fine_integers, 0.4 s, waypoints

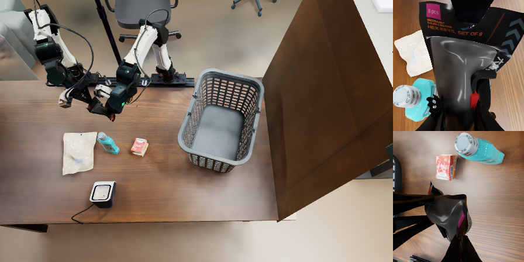R 305 -60 270, 31 46 -83, -9 -85 -51, 0. L 328 14 233, 7 -69 -72, -97 11 -20, 26. Camera 919 392 1192, -45 1 -89, 0 100 1
30502,-6010,26970,-25862,2301,-3761,0,32834,1436,23288,16429,-19990,8633,2628

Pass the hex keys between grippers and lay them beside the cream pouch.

30625,-6240,26965,-25764,2300,-3904,0,32527,2771,25338,16571,-20128,8624,6926
